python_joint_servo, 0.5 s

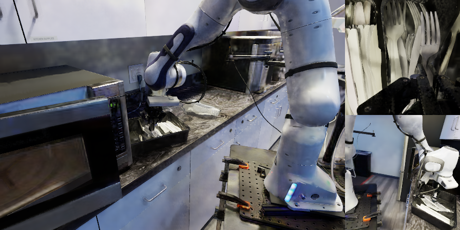R joints -18 19 2 -125 10 149 23, 563 -146 59, 11 9 -99, 74 66 14, 9. Camera 232 618 497, 26 -87 -41, -96 -28 -1
arm.servo_j([-0.319, 0.334, 0.036, -2.186, 0.179, 2.600, 0.396])
arm.gripper.move(0.009)

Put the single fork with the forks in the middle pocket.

arm.servo_j([-0.319, 0.337, 0.037, -2.178, 0.180, 2.592, 0.396])
arm.gripper.move(0.003)
